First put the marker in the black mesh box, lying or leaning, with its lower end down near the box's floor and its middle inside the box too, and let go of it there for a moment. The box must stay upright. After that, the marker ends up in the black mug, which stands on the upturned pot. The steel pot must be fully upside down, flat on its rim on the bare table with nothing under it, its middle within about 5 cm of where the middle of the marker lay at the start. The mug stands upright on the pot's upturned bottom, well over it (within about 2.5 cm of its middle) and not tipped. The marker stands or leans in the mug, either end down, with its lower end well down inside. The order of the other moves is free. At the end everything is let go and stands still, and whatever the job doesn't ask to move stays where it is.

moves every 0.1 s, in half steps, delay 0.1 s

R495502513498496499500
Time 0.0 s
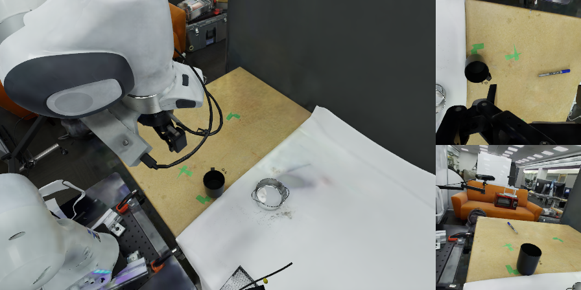C555 R467602329486597522426475562088e377538248

R491506525498490499500
R481520549496482495494
R476532562496476495494
R467552582492466493488
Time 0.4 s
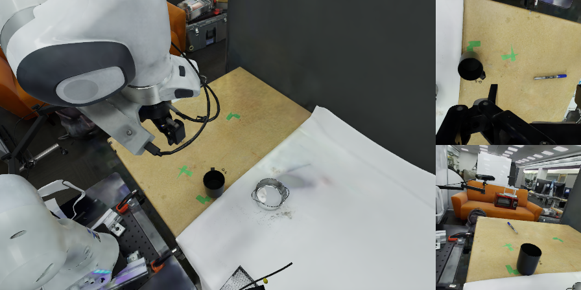C555 R463606338486597518418479553082e381536250

R463564592492460493493
R464578599491458492488
R462586598492458491493
R464592595492456491485
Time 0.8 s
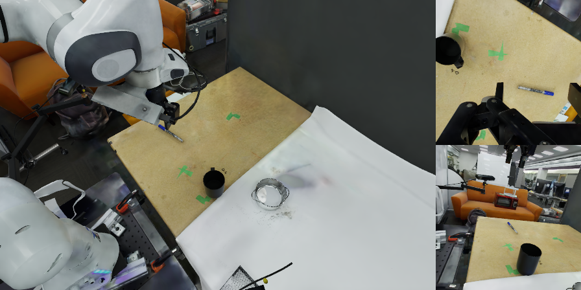C555 R455621357488599507405486526069e391531260

R465594593492456491491
R468594592491456492485
R468592592492456491492
R467592594492456491487
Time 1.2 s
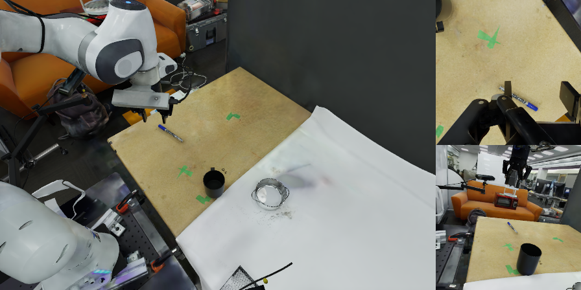C555 R447641376493600497400493494052e401528279

R467592594492456491494
R467592594489456491492
R469592595490456490500
R466590596492456491494
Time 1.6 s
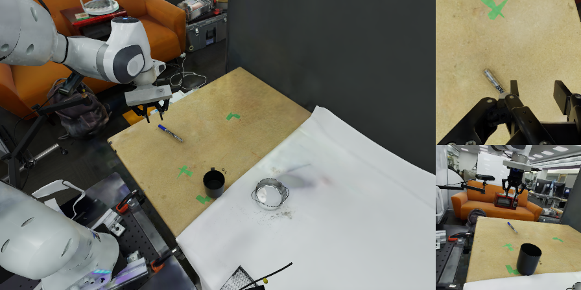C555 R440658393501600491406497466044e409531301

R467590594492456491500
R470592593490458490500
R470594593490458490500
R475590580492464493500
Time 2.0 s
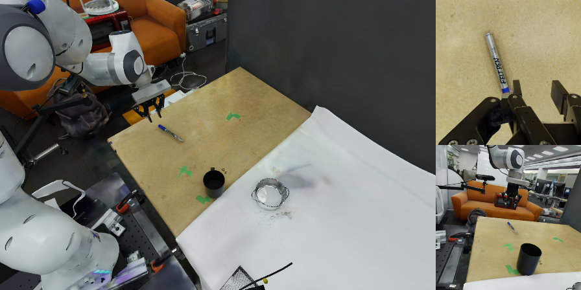C555 R432677411511598486422500437040e414542324

R484586564494470494500
R495570541496478495500
R497560529498486496500
R502540513499494497500
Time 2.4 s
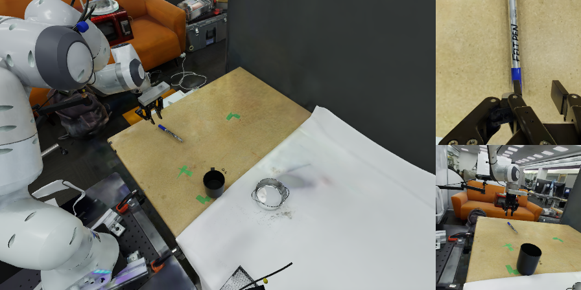C555 R428696423518597485437499423040e416556340

R507526504
R504512500
hold
hold
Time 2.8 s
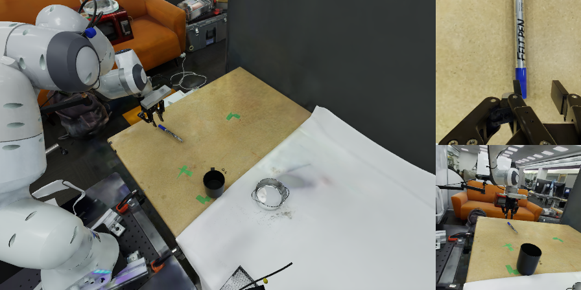C555 R429699424518597485437500422040e416559342

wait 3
R500496504500498500500
R500490507
R499492513500496500500
R498496515498494499500
R499514513
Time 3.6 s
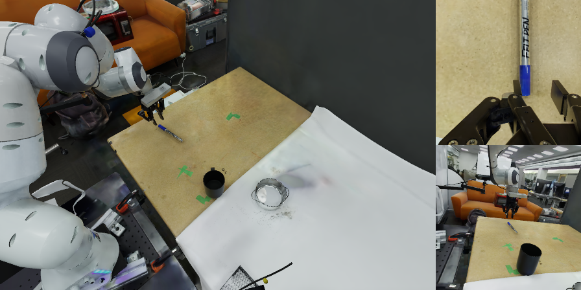C555 R429697426520597486439501421040e416560343

R503528511
R508540502
R510544499502498501500
R507540495
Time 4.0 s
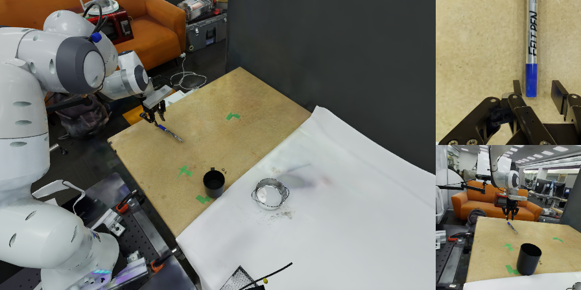C555 R430703427520597485440500420040e416563345

R507536495
R504522498
R503514499
R502506501500500500460
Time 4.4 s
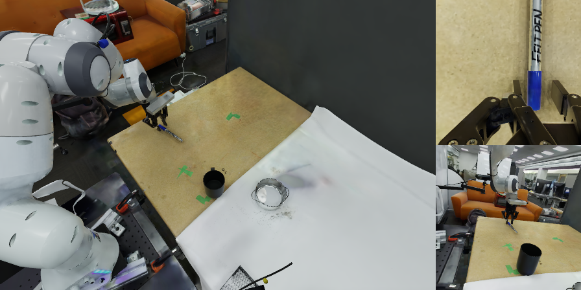C555 R431710426520597486440500420040e417566347

R502504501500500500460
R501502503500500500463
R500500500500500500473
R500500500500500500482
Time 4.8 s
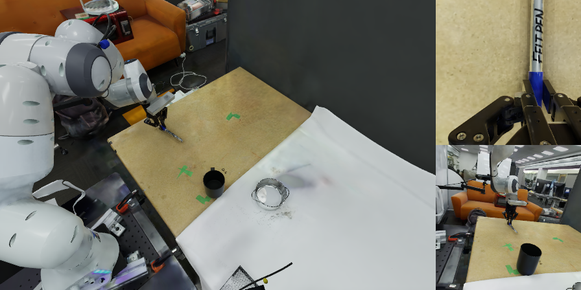C555 R431710426520597486440500420016e417567348

R500500500500500500484
R500500500500500500484
R501490498500500500484
R501482498
R507460488498508499490
R510446478497512498490
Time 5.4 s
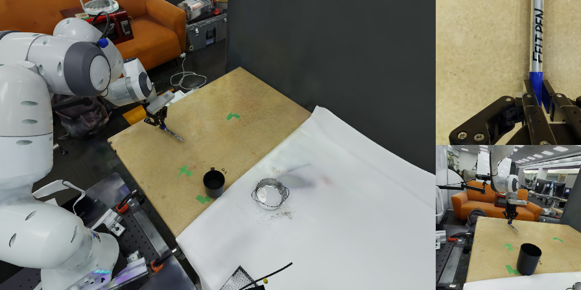C555 R432707426520597485439501421016e417564346

R524432458495520497490
R530430443494524494490
R547436421492530493490
R553444411493534492490
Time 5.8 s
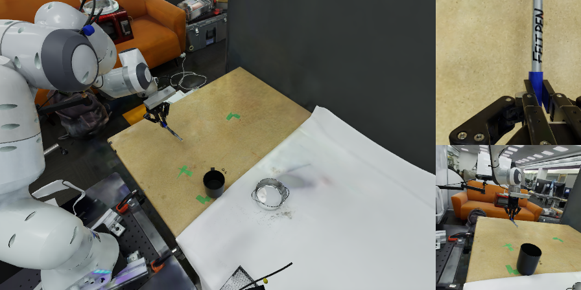C555 R439693415521595477426501433016e417554338

R561458397493536492490
R563468393493536492490
R565476390492536493490
R566476393493536492490
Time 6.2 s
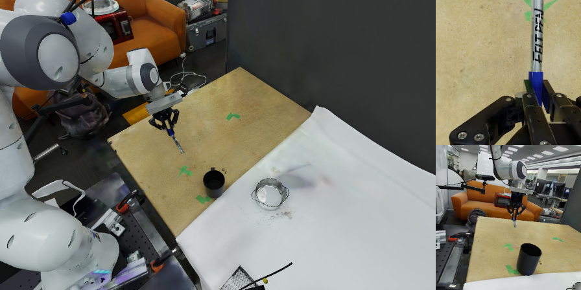C555 R453686393520592467411503455016e418546328

R567474391493536492490
R564474392492534491490
R566474393492534491490
R568476394492536491490
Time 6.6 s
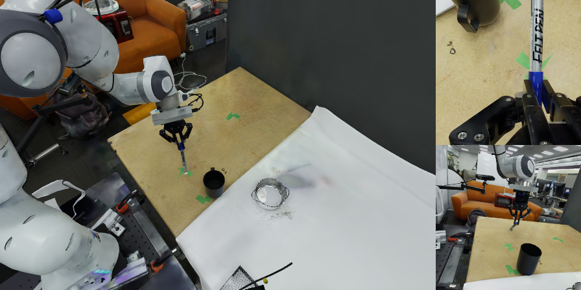C555 R466681373517589458403507477016e420541321

R569474392493536492490
R569474392493536492490
R566476393493534492490
R566478393492534491490
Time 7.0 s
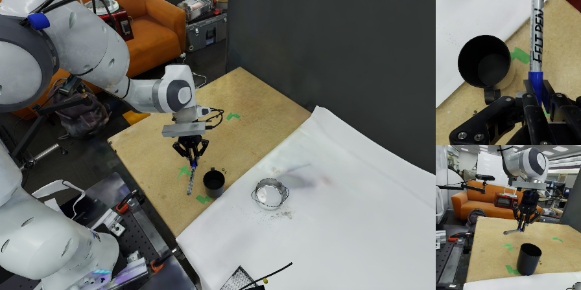C555 R482676348509585448401514507016e424537313

R568482394492534491490
R568484394492536491490
R568490394493536492490
R571494393493534492490
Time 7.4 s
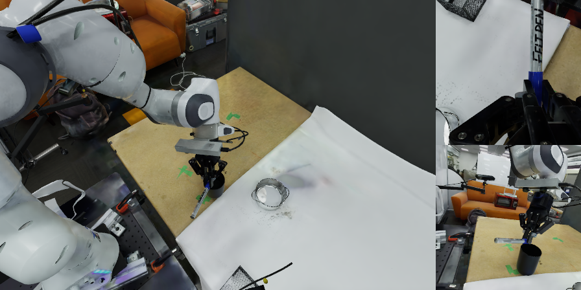C555 R497672325500581442408523532016e428537309

R572500394492534491490
R571504396492536491490
R568506401493534492490
R565506403492532493490
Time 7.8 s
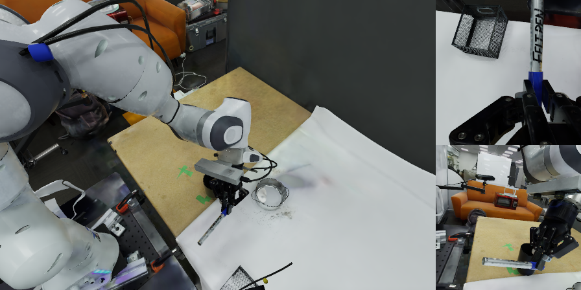C555 R511673302490578439421531553016e436540308

R552506421494528494490
R544506440496522495490
R528504463498516496490
R519502471498510499490
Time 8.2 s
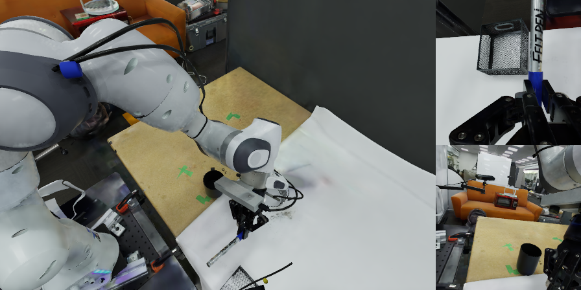C555 R521673288484577438432537564016e443544309

R506502490
hold
R498500503
R498500503
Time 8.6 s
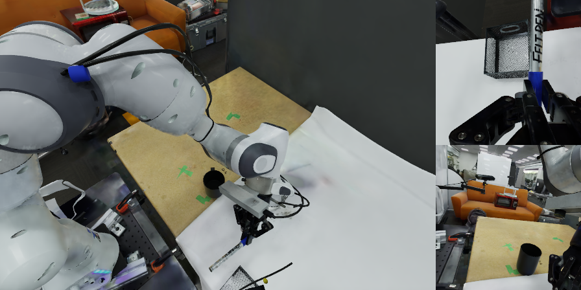C555 R522674286483576438433538564016e444545309

hold
hold
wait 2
R505500496498498492490
R512500491495496485490
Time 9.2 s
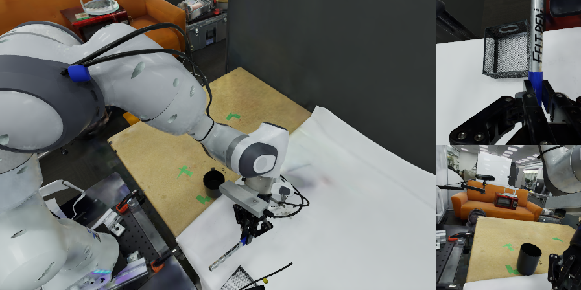C555 R522674287483576438434538565016e444544309

R524500479487490470490
R530498471483488461490
R539502465477482448490
R544504459474480441490
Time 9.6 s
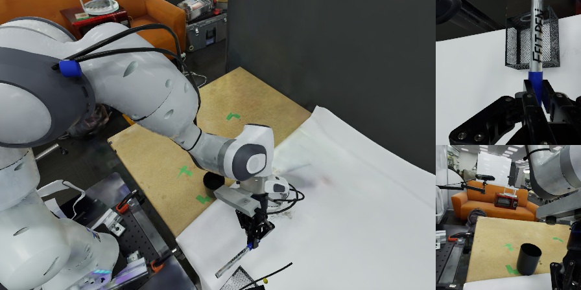C555 R529673282508570429443562554016e441544312

R542516459477480439490
R536526461485482441490
R520538465503488442490
R507544472514492448490
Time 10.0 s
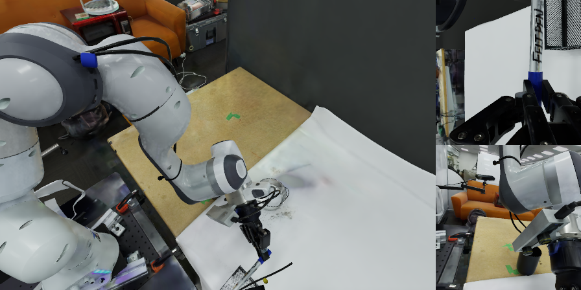C555 R536676275539552424466585541016e440548319

R498532480513496469490
R490536481520496472490
R486540485529498470490
R481538480523498476490
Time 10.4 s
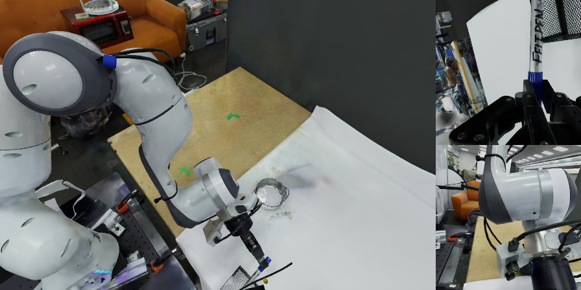C555 R535685270555550433490583554016e442554326

R486528485517498482490
R490526494519498483490
R486524488513498489490
R490518490507500495490
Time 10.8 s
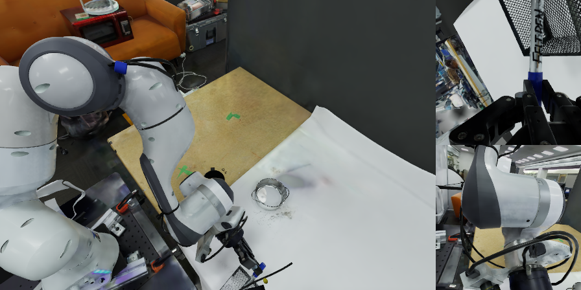C555 R532690267561550439499577563016e443556328

R498506503
R497504501
R497502498500500500534
R498502499500500500534
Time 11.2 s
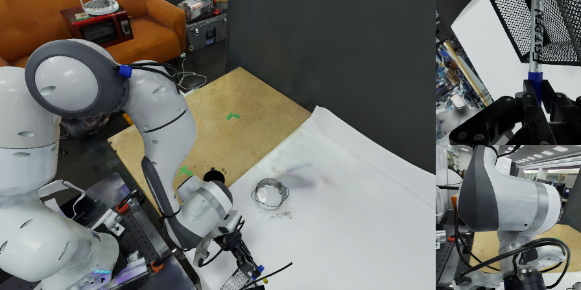C555 R532690267562550440501577564016e444557327

R497502501500500500534
R497502501500500500525
R496502500500500500516
R498502499500500500507
